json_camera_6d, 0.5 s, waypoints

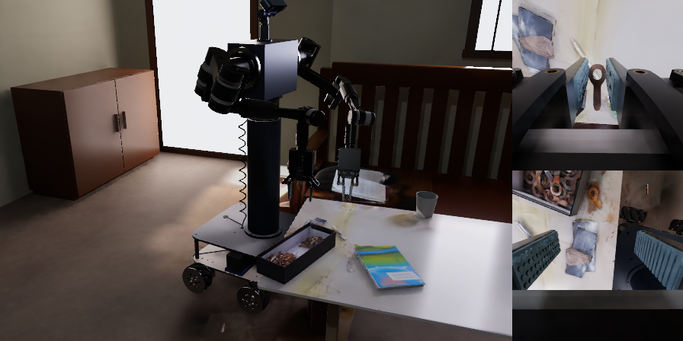R 177 113 1838, 0 94 34, -95 -11 29, 77. L 382 111 1929, -9 99 -11, 98 7 -17, 18. Base. Camera 894, 0 -94 -34
{"right": {"position": [0.177, 0.113, 1.838], "rotation": [-0.310, 0.322, -0.895, -0.951, -0.107, 0.291], "gripper": 0.077}, "left": {"position": [0.382, 0.111, 1.929], "rotation": [0.164, 0.125, 0.978, 0.983, 0.066, -0.173], "gripper": 0.018}, "base": [0.000, 0.000, 0.000]}

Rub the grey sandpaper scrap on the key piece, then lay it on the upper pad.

{"right": {"position": [0.177, 0.113, 1.838], "rotation": [-0.309, 0.322, -0.895, -0.951, -0.107, 0.290], "gripper": 0.078}, "left": {"position": [0.383, 0.111, 1.929], "rotation": [0.164, 0.126, 0.978, 0.983, 0.064, -0.173], "gripper": 0.016}, "base": [0.004, -0.020, -0.037]}
